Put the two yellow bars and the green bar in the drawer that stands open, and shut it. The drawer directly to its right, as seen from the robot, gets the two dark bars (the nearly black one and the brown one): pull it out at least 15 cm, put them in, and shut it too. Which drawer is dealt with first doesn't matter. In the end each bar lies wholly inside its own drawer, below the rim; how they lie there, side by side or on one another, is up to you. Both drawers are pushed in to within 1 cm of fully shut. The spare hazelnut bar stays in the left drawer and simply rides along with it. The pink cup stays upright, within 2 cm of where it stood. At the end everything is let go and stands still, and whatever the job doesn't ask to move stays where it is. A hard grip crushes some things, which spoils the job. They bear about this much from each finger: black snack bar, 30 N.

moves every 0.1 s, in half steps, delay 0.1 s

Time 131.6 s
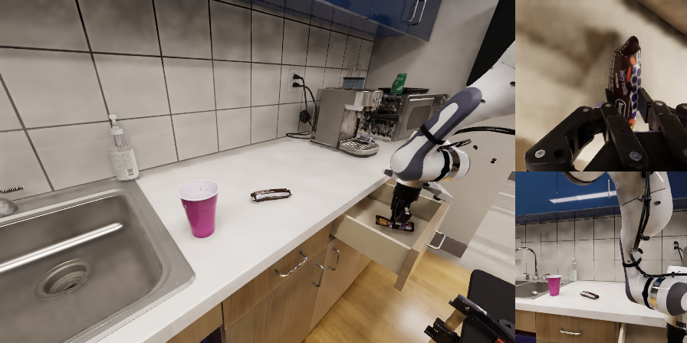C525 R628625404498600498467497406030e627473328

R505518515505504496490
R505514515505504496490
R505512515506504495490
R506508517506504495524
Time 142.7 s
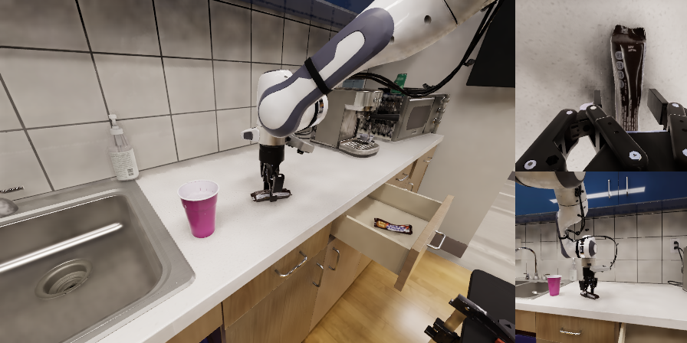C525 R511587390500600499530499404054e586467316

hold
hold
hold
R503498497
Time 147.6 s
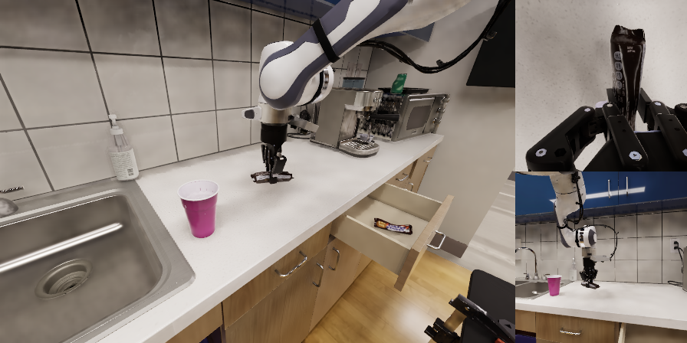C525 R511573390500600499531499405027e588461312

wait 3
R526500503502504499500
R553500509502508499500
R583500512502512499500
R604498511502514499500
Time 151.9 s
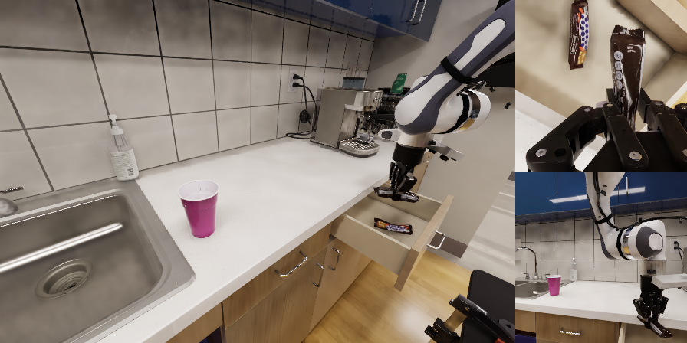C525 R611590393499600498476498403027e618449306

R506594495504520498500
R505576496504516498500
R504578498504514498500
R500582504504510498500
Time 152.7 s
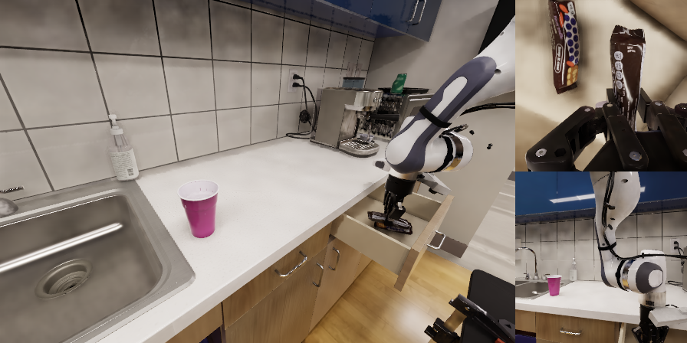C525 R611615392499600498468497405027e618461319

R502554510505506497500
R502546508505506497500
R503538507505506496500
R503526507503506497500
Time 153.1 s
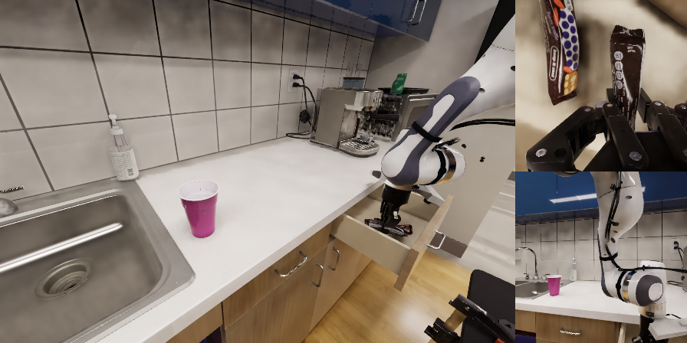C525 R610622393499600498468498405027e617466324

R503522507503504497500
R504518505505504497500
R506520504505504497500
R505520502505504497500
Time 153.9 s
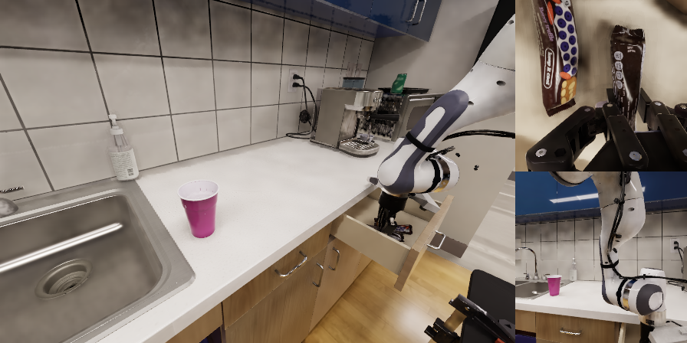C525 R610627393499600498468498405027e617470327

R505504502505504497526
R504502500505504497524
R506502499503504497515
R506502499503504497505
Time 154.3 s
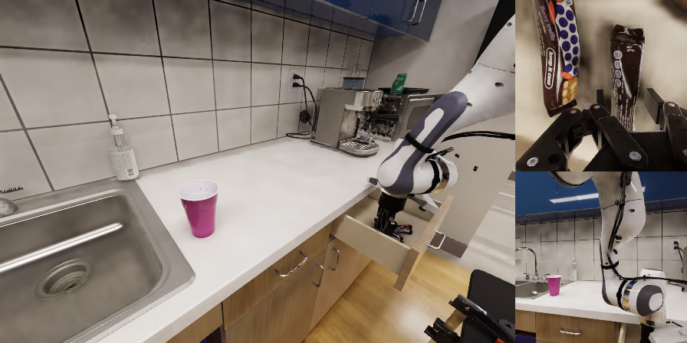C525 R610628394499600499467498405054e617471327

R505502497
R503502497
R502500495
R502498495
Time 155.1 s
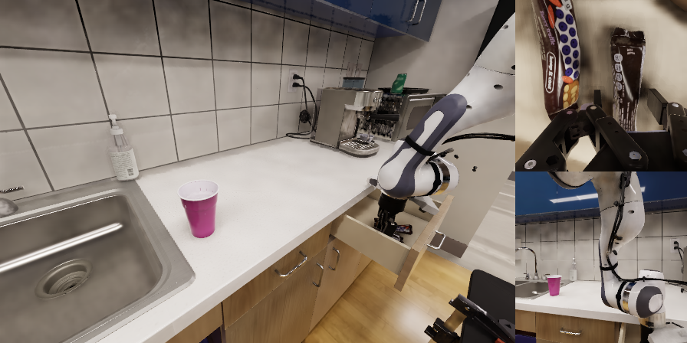C525 R611628394500600500466500406053e616471327

R499496498
R499496498
R500496500
R500496500
R500496500
R500496500
R500496500
R499496498
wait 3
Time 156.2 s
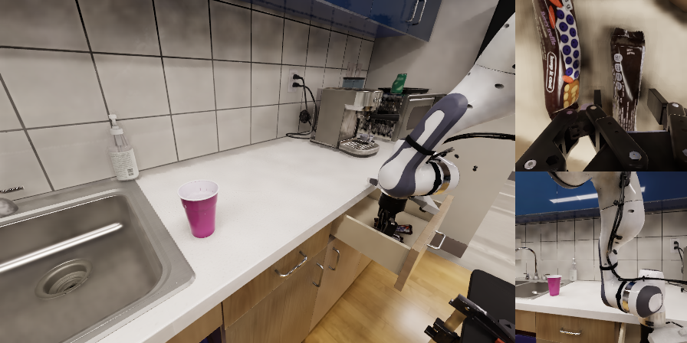C525 R611628393500600500466500406053e616471327

hold
hold
R500474500
R500448500
R499404498498506505500
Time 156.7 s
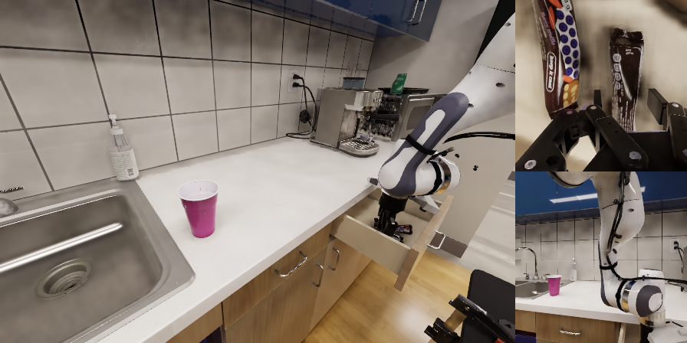C525 R611626394500600500466501406053e617468325

R499370494494510511500
R500346487490518520500
R501336479487526528500
R514352449486530535460
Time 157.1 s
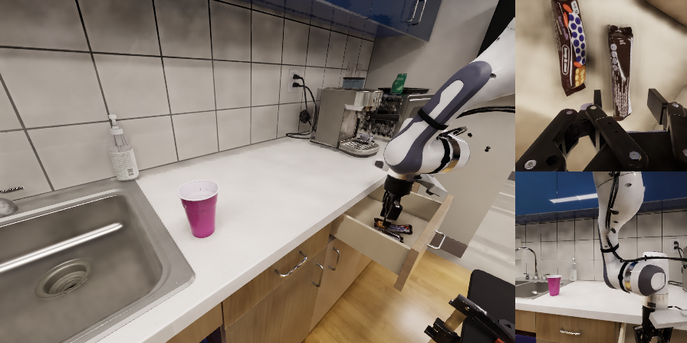C525 R611607395494600498458496409053e621458316

R524374423485530540460
R528420403488526536460
R530456398490522531460
R525480398491518528470
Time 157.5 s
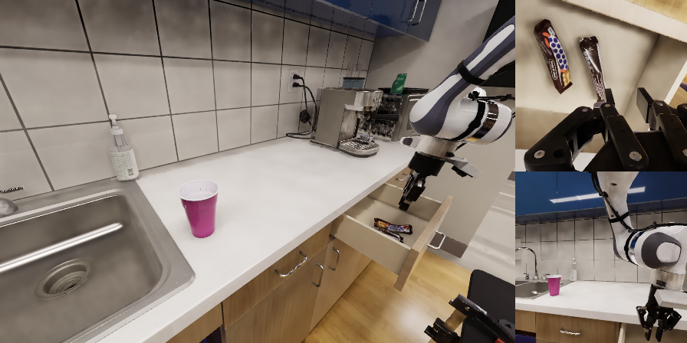C525 R618592384478597494446482418021e627447304

R510490427494510520480
R510490431497510521489
R511488433497512521500
R517488424498514523500
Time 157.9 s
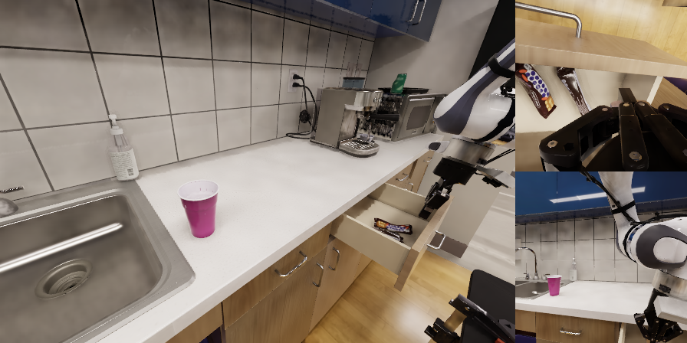C525 R622592371470595491441474424001e629444298

R513486443499510521500
R514500445499512522500
R514514445497516528500
R515524447497518528500
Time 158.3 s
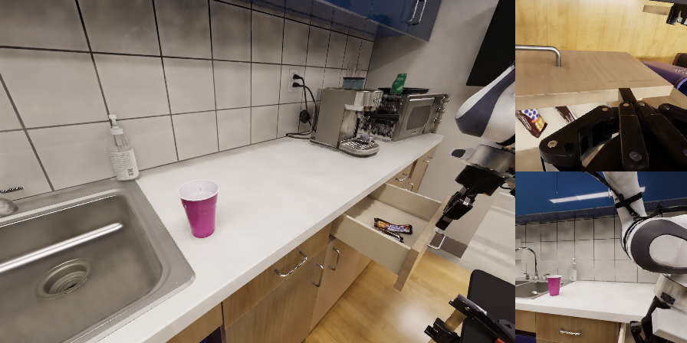C525 R625593360461592491438466429001e631442294

R510548464497520528500
R503570488497520528500
R494576505498516525500
R490590520498516525500
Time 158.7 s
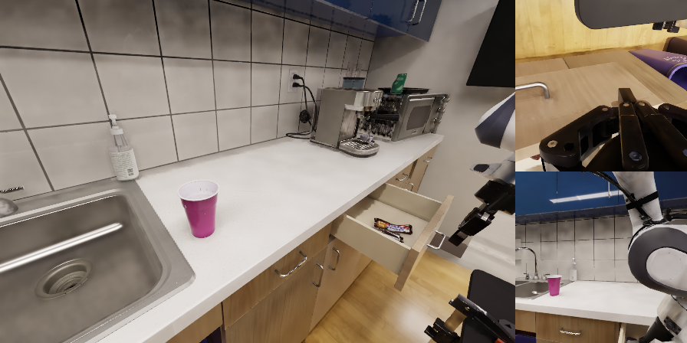C525 R627600352451587492435457438001e636445297

R491600533498516525500
R494596540501516522500
R491586548502514519500
R487576557503512516500
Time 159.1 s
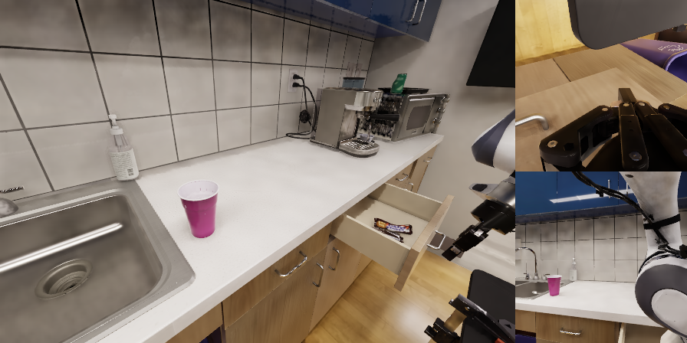C525 R626611351443582492434449444001e643452305

R478552566506508513500
R472536573510506511500
R465522576511506510500
R462516575513508509500
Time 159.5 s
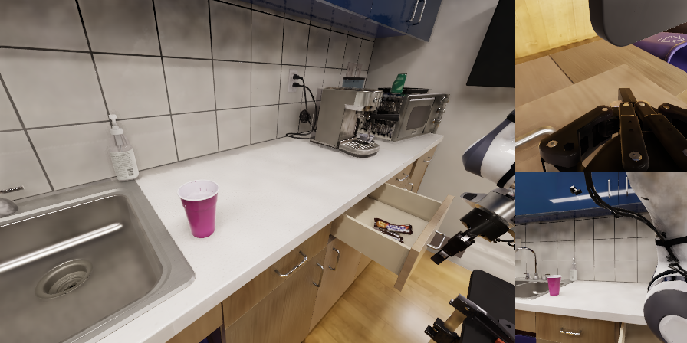C525 R623616357440580493435446446001e646458310

R456516580513508509500
R449518585516508510500
R437518597519512513500
R426520611523514516500
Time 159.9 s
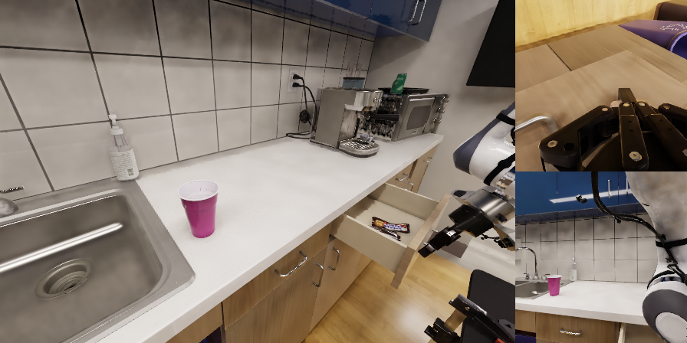C525 R618616363438578498435446446001e646460313

R434518601520514515500
R433520604522514519500
R434520605525518521500
R444518594524516520500
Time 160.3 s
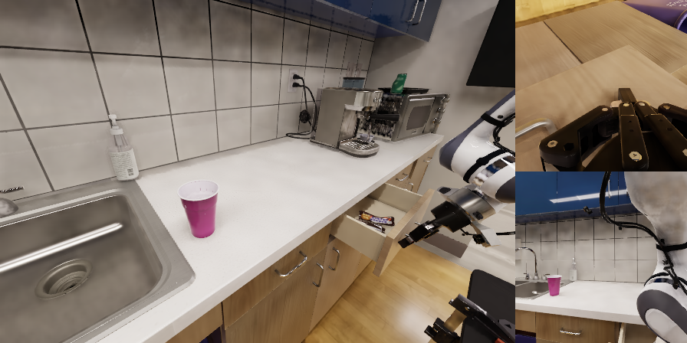C525 R609616373434575507435447446001e647464315

R440518598524518520500
R436518605525518521500
R443516597522516519500
R440516603524518518500
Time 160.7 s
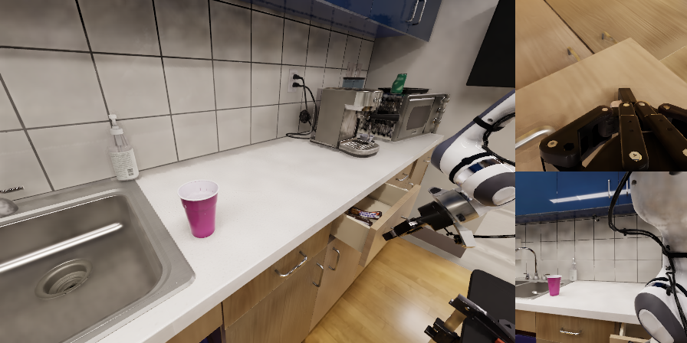C525 R601617381429568517435446446001e650469318

R435516607524518518500
R443516597521516517500
R445516596521516517500
R452516591520516515500
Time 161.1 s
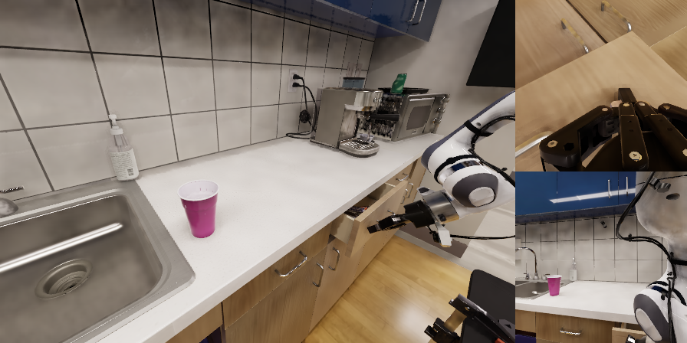C525 R593618390426562525436446445001e652475321

R456514586519516513500
R465514576517514512500
R468512570513512509500
R475512565512510508500
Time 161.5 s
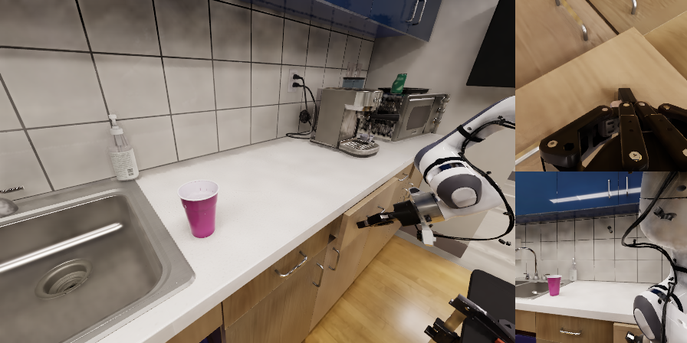C525 R588618396424558531436446445001e653479323

R480510558509510505500
R483510554509510505500
R483510554508508503500
R482510552508508503500
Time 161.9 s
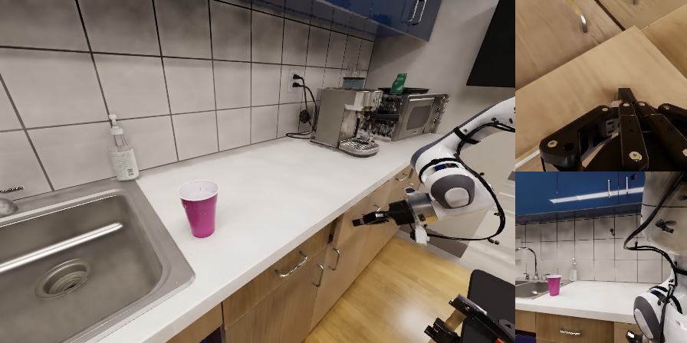C525 R586618399424556532437446445001e653481324

R481510553507508501500
R479510554507508501500
R481508553507508501500
R483508550507508501500
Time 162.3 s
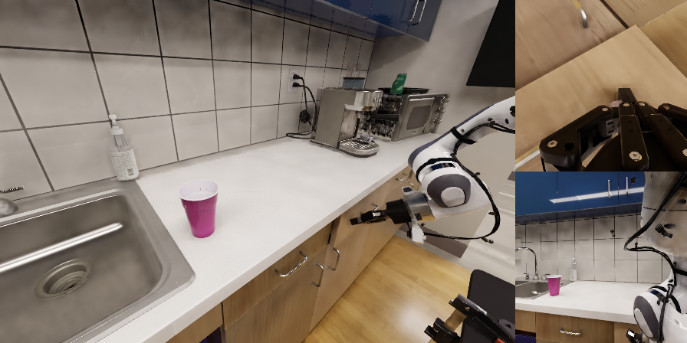C525 R585618401424556533436446445001e652482325

R486508546505508502500
R489508543505508502500
R490508540505508502500
R492508539505508502500
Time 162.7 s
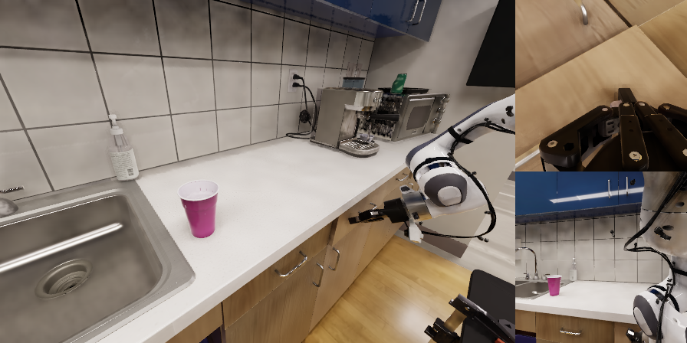C525 R584618401424556533436446445001e652483326

R492508539505508502500
R493508536505506502500
R495508527505504502500
R497506517
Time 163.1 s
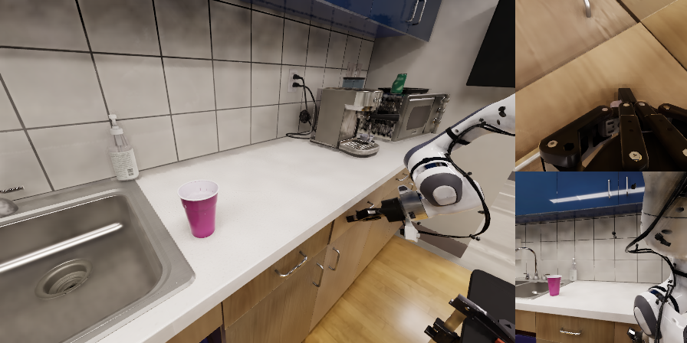C525 R583619406424555536435447446001e651485327

R501504506
hold
R500496500
R500494500
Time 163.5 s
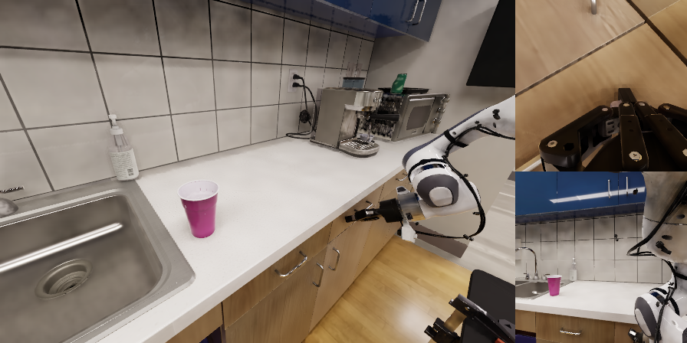C525 R583620406425555537435447446001e652486327

R500494500
R500494500
R500494500
R500494500
R500494500
R500494500
R514486491
R526478484
R549466468500500500540
R567458454500498500540
R567458440497496499540
R565462426497494497540
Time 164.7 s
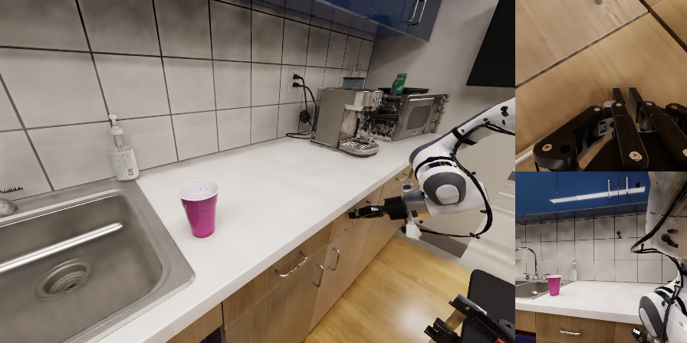C525 R590616408425552540434447446022e654483325

R556470421496492495540
R547476421493492494540
R540480424493490494540
R533484429493490494538
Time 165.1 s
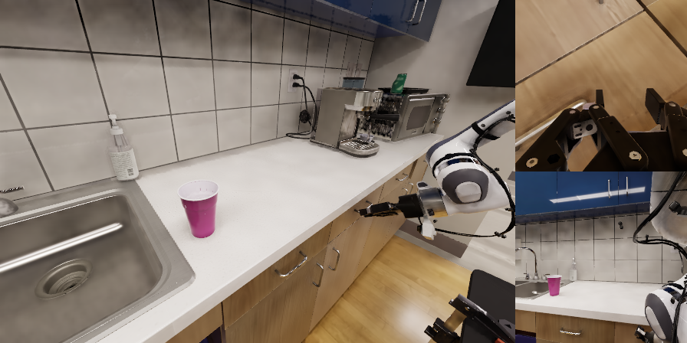C525 R596612404425552541434447447058e657478321

R528488436494490496529
R525490440492492497520
R525492440492492497511
R525492440492492497500
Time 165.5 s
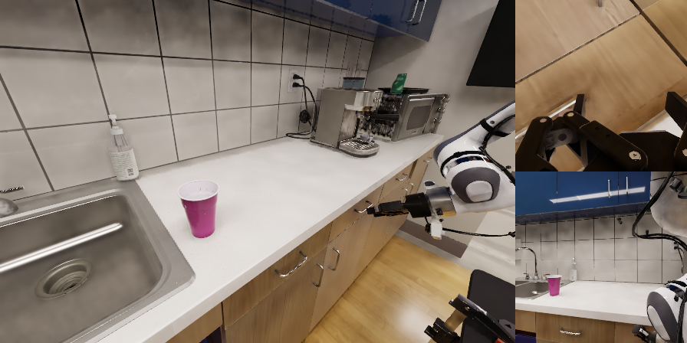C525 R599610402425552541434448446088e657475319

R525492440492492497500
R524492443492492497500
R519494445492494497500
R516496449492494497500
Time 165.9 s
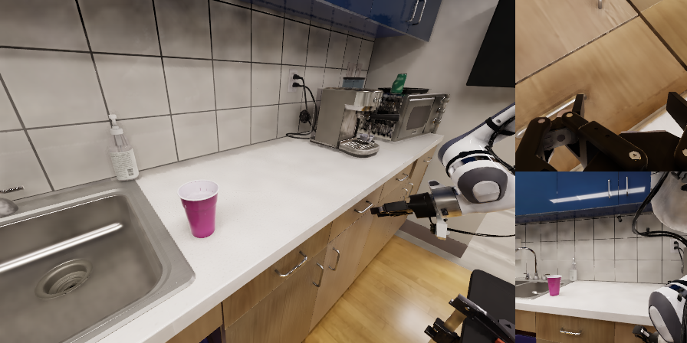C525 R601609400425552541434448445088e658474317

R512498450492494497500
R510500451492494497500
R510500451492494497500
R511500453492494497500
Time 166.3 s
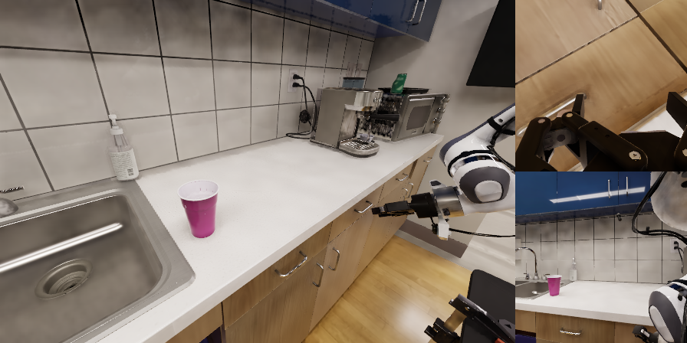C525 R601609399425552541434448445088e658473317

R509498458492494497500
R507496472493496499500
R502496486
R498498496
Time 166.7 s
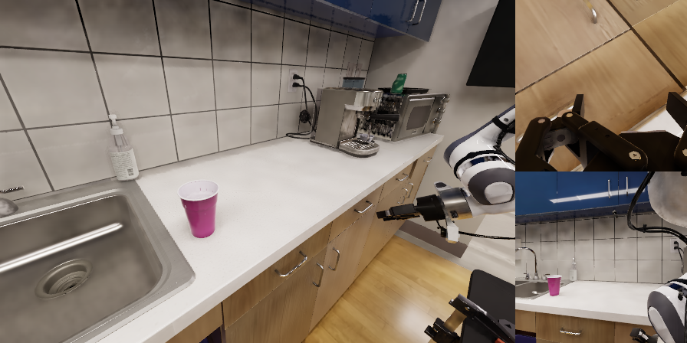C525 R603608394425554537435447445088e657471315

hold
R497504503
R497504503
R497504503
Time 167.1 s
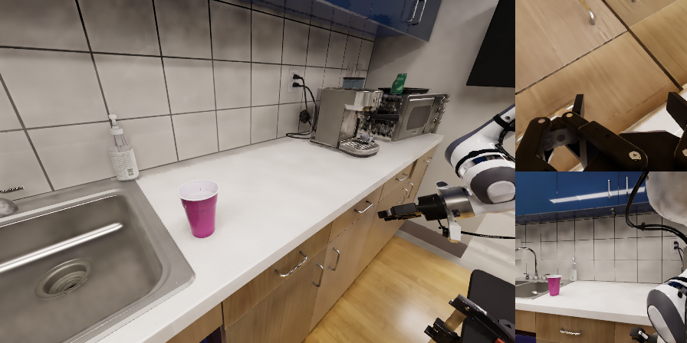C525 R602608394424554536435447445088e657470315

R497504503
R497504503
R497506503
R498504505
R500504504
R500504504
R502504504
R502504504
R502504504
R500504504
R500504504
R500504504
hold
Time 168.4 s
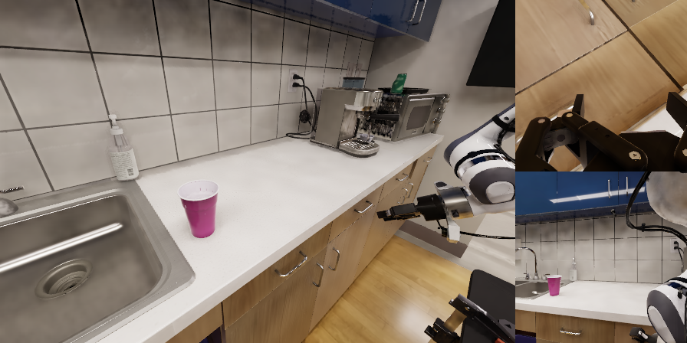C525 R602608394424554537435446446088e657471315

hold
hold
hold
hold
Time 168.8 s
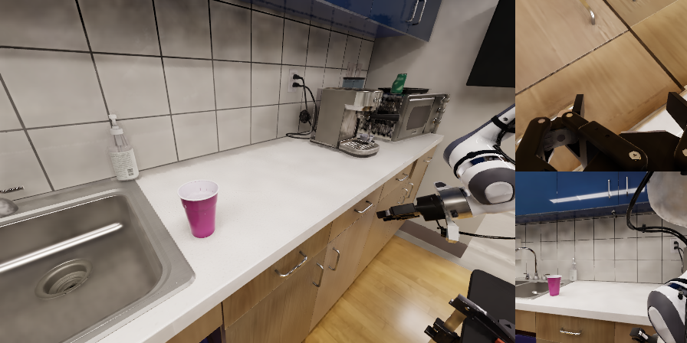C525 R602609394424554537435446446088e657471316

hold
hold
hold
hold
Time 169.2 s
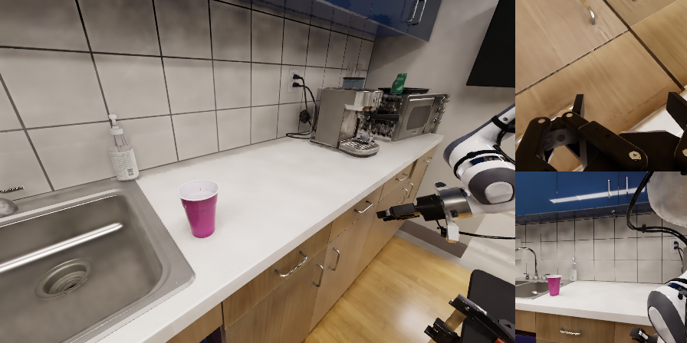C525 R602609394424554537435446446088e657471316

done
